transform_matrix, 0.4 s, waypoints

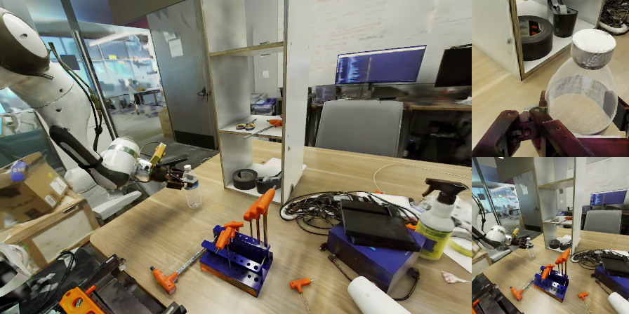R 595 248 125, 64 -63 -44, -70 -71 1, 56. Camera 134 -344 553, 73 54 -42, 56 -82 -8
matrix: 0.322 -0.701 0.637 0.595 -0.304 -0.713 -0.632 0.248 0.897 0.010 -0.442 0.125; gripper: 0.056

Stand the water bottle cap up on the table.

matrix: 0.326 -0.698 0.638 0.595 -0.310 -0.716 -0.626 0.250 0.893 0.007 -0.450 0.123; gripper: 0.022
